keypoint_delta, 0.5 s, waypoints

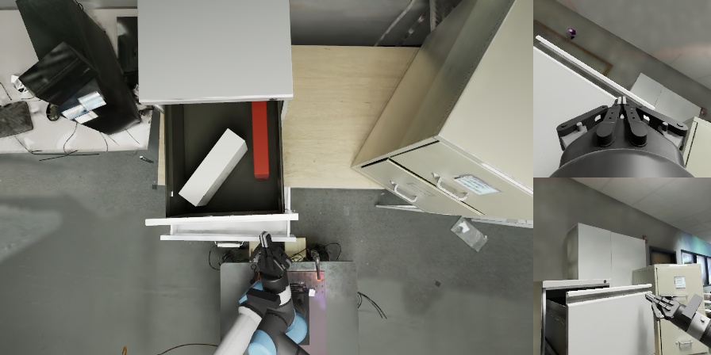R 0 898 -106, -18 -45 88, 85 -52 -9, 1. Camera 1502, 0 100 6, 100 0 0

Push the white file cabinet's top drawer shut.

R473547506531527516521529514
